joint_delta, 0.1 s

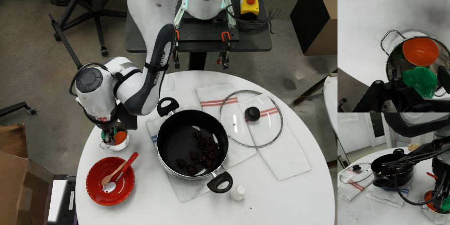R joints -16 49 -18 -103 25 150 38, 531 -357 70, 1 -1 -100, 100 6 1, 52. Camera 894 -162 947, -45 1 -89, 2 100 0

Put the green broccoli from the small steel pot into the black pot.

R573382450430463441547460
